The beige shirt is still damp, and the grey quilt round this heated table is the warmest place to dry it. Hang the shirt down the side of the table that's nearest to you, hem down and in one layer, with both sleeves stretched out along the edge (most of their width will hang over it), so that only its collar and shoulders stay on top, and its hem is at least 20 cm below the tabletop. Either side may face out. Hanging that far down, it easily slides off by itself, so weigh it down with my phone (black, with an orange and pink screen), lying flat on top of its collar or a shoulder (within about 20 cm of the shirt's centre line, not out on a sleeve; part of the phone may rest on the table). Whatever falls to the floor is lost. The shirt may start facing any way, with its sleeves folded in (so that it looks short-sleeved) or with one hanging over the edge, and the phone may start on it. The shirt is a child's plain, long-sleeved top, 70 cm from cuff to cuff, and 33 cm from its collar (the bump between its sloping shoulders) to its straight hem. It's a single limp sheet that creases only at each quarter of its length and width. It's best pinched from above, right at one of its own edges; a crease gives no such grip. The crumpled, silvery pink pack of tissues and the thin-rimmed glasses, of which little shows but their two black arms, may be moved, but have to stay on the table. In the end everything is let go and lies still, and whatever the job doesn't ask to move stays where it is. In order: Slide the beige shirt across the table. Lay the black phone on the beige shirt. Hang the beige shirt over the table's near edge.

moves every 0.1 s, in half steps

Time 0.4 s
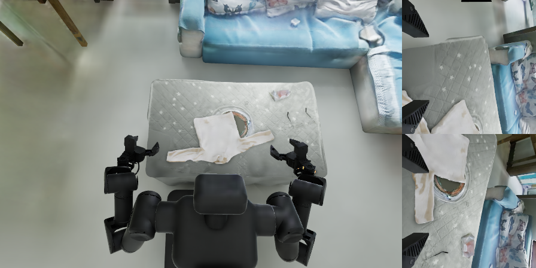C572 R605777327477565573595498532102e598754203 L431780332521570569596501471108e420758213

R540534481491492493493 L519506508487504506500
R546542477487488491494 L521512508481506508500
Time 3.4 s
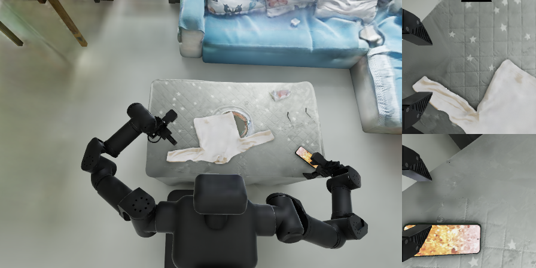C572 R666833300483598513563500578081e635729224 L456800340509599509566500425085e400718283

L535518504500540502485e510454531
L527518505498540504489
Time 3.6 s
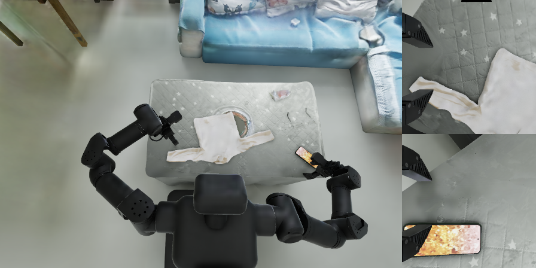C572 R666833300483598513563500578081e635729224 L460802341510599507554501416077e401714286

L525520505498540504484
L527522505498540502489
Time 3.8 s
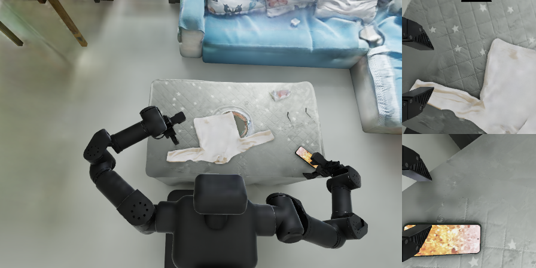C572 R666833300483598513563500578081e635729224 L463804342510599505542501409068e403712289

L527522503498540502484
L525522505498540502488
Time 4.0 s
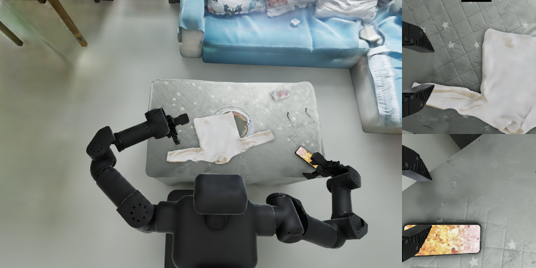C572 R666833300483598513563500578081e635729224 L466806342510599503528500404060e405710292

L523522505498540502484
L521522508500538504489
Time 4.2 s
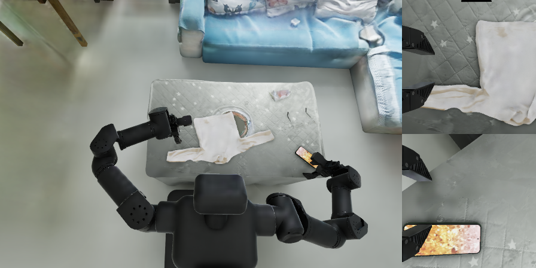C572 R666833300483598513563500578081e635729224 L468808343510599502513500401051e407708294

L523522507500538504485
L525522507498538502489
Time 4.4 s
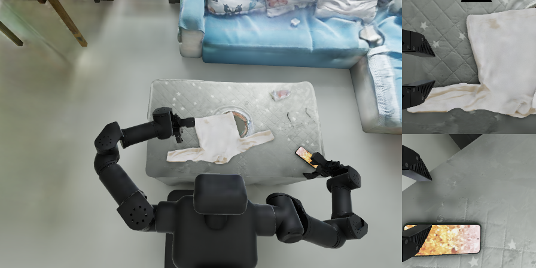C572 R666833300483598513563500578081e635729224 L471810344509600500499501400043e410708296

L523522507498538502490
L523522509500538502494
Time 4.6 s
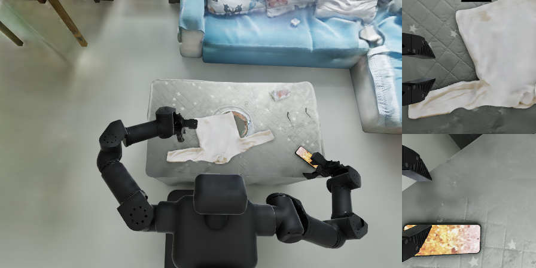C572 R666833300483598513563500578081e635729224 L474812345509600499485500401037e413708298

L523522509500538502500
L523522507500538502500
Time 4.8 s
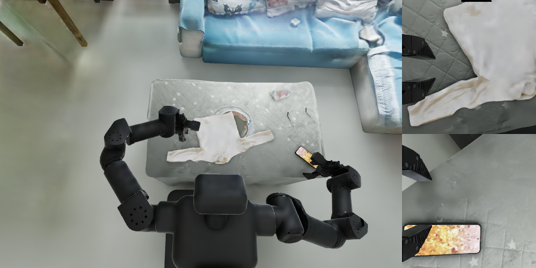C572 R666833300483598513563500578081e635729224 L477814346508600498471500404035e416708300

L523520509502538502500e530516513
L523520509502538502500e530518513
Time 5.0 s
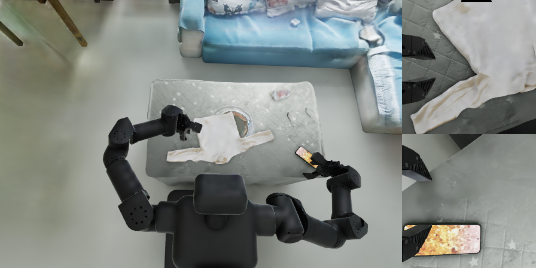C572 R666833300483598513563500578081e635729224 L479816347507600498457501410035e419709302

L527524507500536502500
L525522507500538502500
